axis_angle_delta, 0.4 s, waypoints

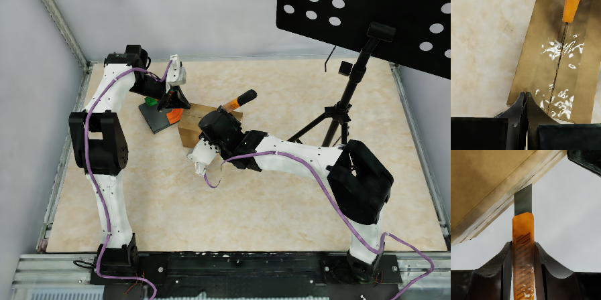R 391 52 170, 78 27 -56, 23 72 66, 23. L 449 159 138, 2 -87 -48, -100 -1 -3, 0. Camera -158 16 950, 48 3 -87, 0 -100 -3

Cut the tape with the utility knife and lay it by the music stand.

right position: -0.2 -0.2 -0.2; rotation: -0.84 0.53 0.12 1.5; gripper: 0.0
left position: -0.4 0.6 -1.2; rotation: 0.78 0.61 0.15 3.3; gripper: 0.0
